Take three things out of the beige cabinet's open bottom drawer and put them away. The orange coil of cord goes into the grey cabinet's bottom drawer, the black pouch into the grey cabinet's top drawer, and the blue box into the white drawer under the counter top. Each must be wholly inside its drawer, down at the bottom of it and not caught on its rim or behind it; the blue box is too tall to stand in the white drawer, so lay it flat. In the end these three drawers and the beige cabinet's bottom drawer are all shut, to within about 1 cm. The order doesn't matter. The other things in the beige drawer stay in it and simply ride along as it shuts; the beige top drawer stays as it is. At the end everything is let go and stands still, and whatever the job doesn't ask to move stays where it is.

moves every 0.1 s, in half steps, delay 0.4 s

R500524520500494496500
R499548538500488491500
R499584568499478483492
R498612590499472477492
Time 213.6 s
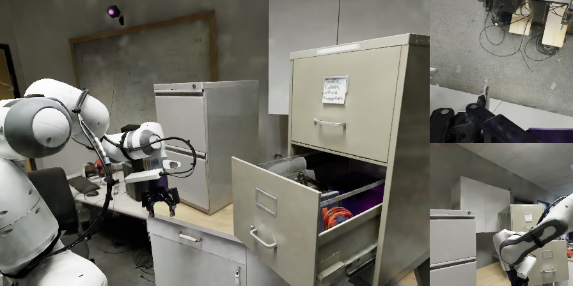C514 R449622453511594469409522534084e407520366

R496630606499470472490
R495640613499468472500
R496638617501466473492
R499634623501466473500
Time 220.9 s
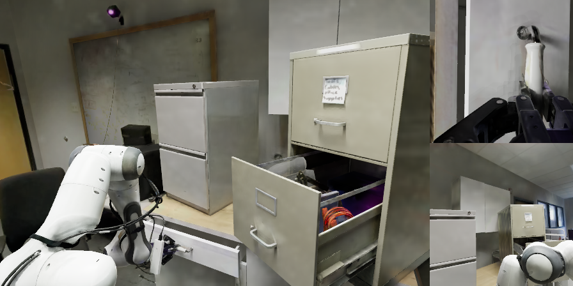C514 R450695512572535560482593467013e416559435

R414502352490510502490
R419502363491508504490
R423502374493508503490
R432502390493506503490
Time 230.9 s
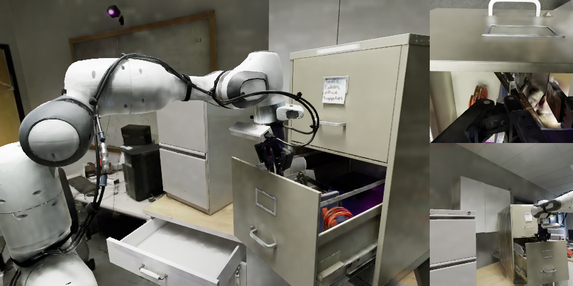C514 R544574424513599506450501587031e427521370

R450500480503504503500
R452500480
R438502473501504506500
R423502464497502508500
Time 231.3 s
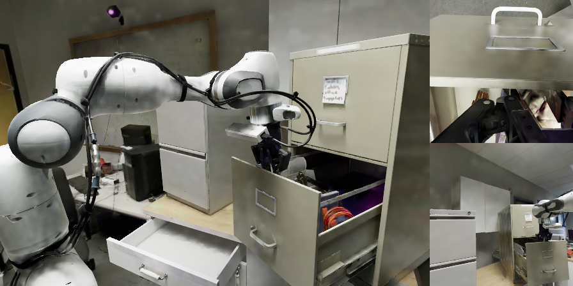C514 R540574422512599506449502586031e424521367

R409504457498502510500
R398504451498502512500
R386504445497502512500
R378504440497502514500
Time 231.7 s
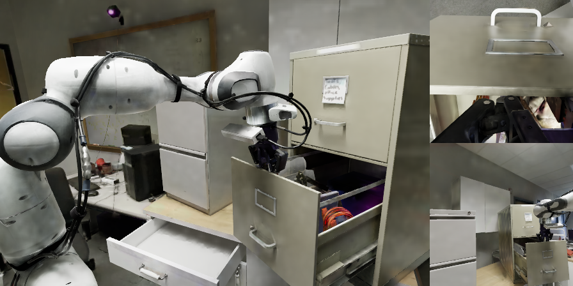C514 R539574421515599507450501586031e421520364

R369504435496502515500
R360504430496502517500
R357504427495502518500
R354502426495502518500
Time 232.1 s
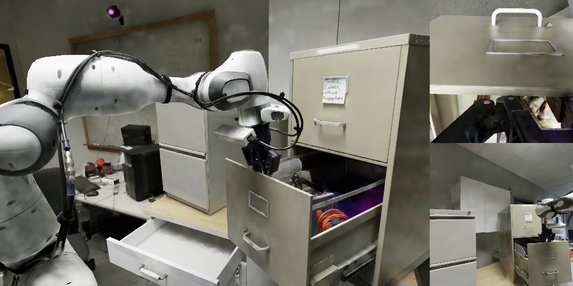C514 R534574418515599506450502587031e417520360

R360502430496502515500
R368502433496502515500
R380502441497502512500
R392502447497502512500
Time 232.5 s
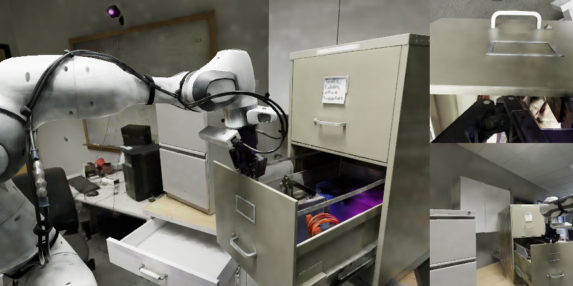C514 R522574411512599505450502586031e408521351

R406500454496502511500
R417500460496504511500
R444500476496504511500
R470500491497504508500
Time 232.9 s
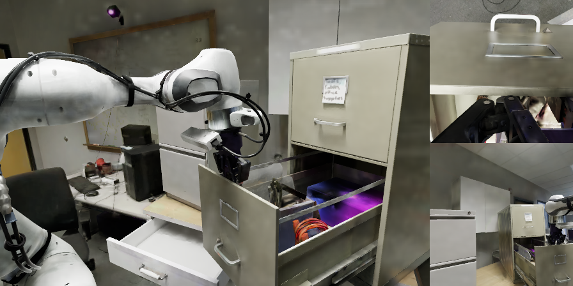C514 R511574405510599505449501586031e400523344

R478502494497504508500
R480502494497504508500
R480502494497504508500
R480502494497504508500
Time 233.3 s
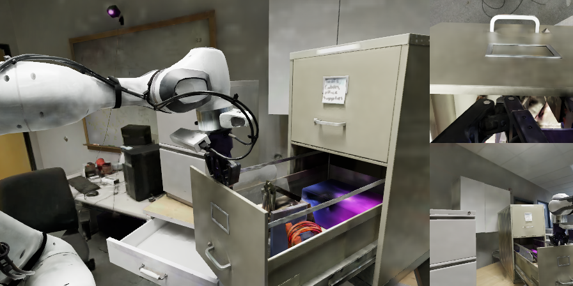C514 R505574402509599505449501586031e396525341

R480502494497504508500
R480502494497504508500
R480502494497502508500
R481502495497502508500
R481502495497502508500
R481502495497502508500
R481502495497502508500
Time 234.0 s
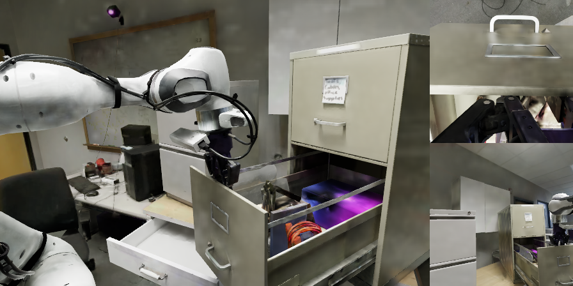C514 R505574402509599504450501587031e396525341

R481502495499502507500
R481502495499502507500
R481502495499502507500
R481502495499502507500
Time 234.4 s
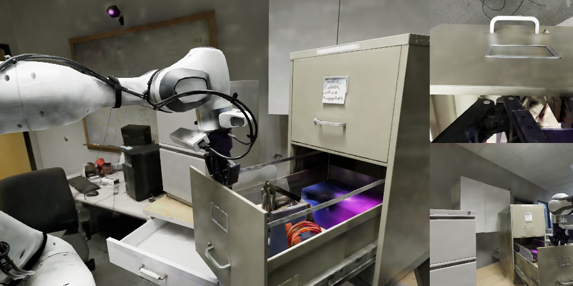C514 R505574402509600504450501587031e396525341

R482502495499502507500
R483502496499502507500
R483502496499502507500
R483502496499502507500
R483502496501502506500
R483502496
R501500506
R518498516
R554500533499504507500
R590502550499506507500
R623510562500508509500
R647518567498512512500
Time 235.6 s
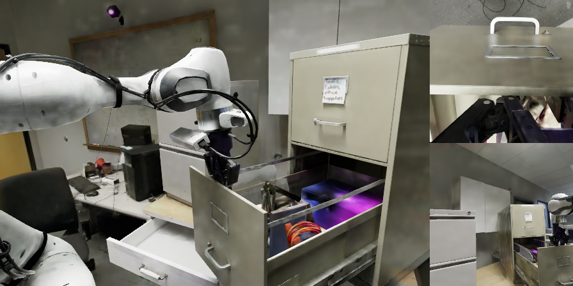C514 R505574402508600503450501587031e397525342

R660524568498512512500
R667526567498512512500
R667524567498512510505
R666522565498510510505
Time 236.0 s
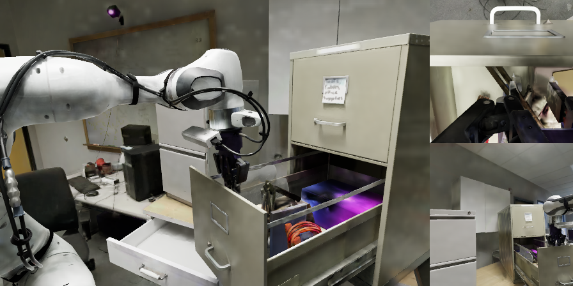C514 R512575406504600501452501588031e405522349

R647516556497508508505
R633510549497506508500
R597500532
R568492521
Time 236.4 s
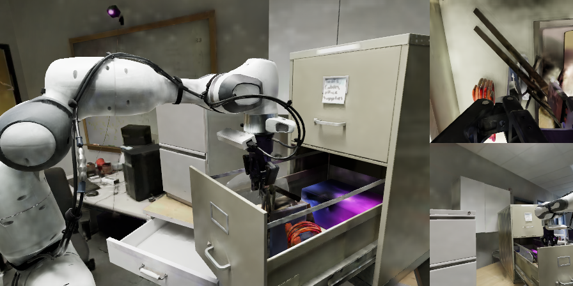C514 R531581414498600499460500591035e424521366

R544486511
R529482507
R524482505505498496500
R519486503
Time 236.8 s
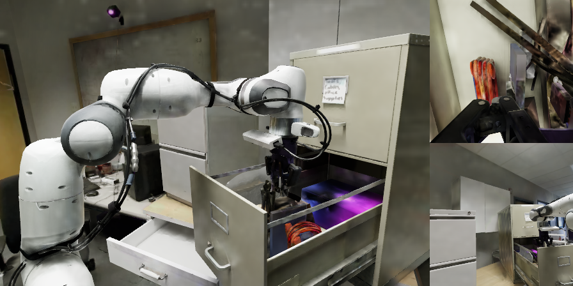C514 R545585419492600496464501593039e439526379

R512496503
R508502503
R503506503
R501504502
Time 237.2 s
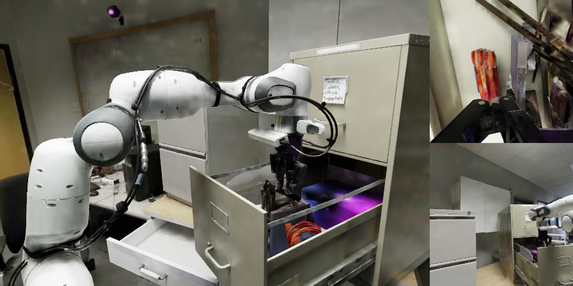C514 R549583421493600497463501593039e443528382

hold
hold
hold
hold
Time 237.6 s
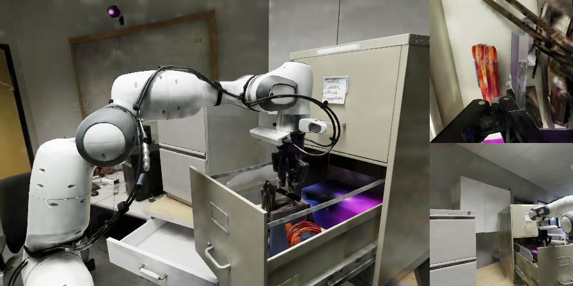C514 R550583421493600497463500593039e444528383

R497514499
R497528497
R496550495
R497568493502498499500
R495572493
R493568494
R489556496
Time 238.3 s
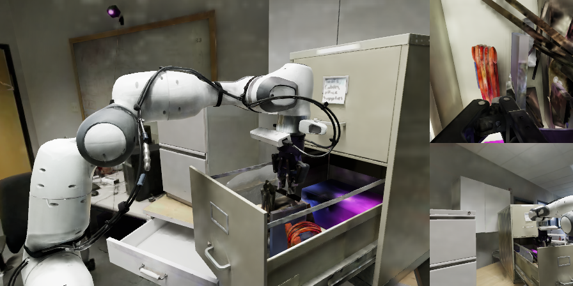C514 R550584421493600497463500593039e444529383

R488548498
R487544499
R485542500
R486530502
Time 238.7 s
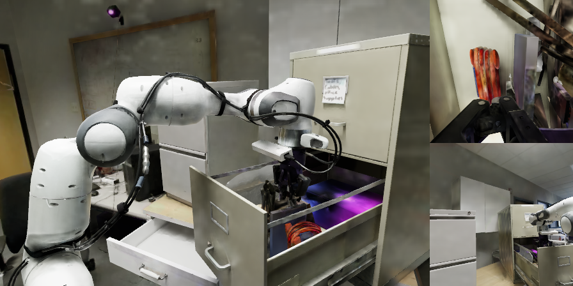C514 R551594420492600496463500593039e444529383

R484518503
R485508505502498495462
R486502504502498495462
R486500504502498495465
